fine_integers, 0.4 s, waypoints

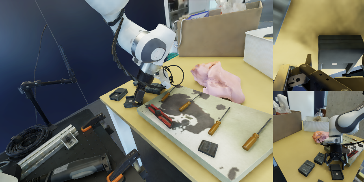R 525 137 19, -42 35 -84, -64 -77 0, 87. Camera 294 -361 377, 39 78 -49, 81 -55 -22
52506,13665,1902,-26713,9658,7862,8683

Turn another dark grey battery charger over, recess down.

52448,13592,1999,-26718,9650,7916,8700
